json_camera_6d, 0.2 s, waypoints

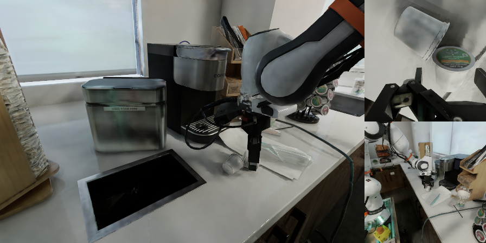R 210 119 526, 10 92 38, 35 -39 85, 73. Camera 351, 4 -90 -43
{"arm": {"position": [0.210, 0.119, 0.526], "rotation": [-0.933, -0.051, 0.356, 0.347, -0.391, 0.853], "gripper": 0.073}}

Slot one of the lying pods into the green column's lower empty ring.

{"arm": {"position": [0.210, 0.122, 0.529], "rotation": [-0.934, -0.061, 0.351, 0.346, -0.393, 0.852], "gripper": 0.033}}
